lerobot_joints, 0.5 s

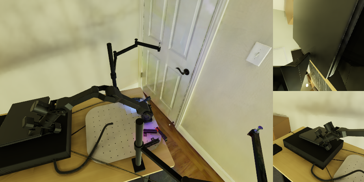R joints 2 135 116 -19 -9 82, 643 51 129, 76 19 -62, -60 -16 -78, 51. Camera 188 555 870, -14 -68 -71, -98 21 0
{"j1.pos": 1.9, "j2.pos": 135.4, "j3.pos": 115.6, "j4.pos": -19.1, "j5.pos": -9.4, "j6.pos": 81.9, "grip.pos": 60}

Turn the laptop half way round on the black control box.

{"j1.pos": 0.7, "j2.pos": 122.6, "j3.pos": 99.3, "j4.pos": -15.1, "j5.pos": -10.4, "j6.pos": 81.0, "grip.pos": 67}
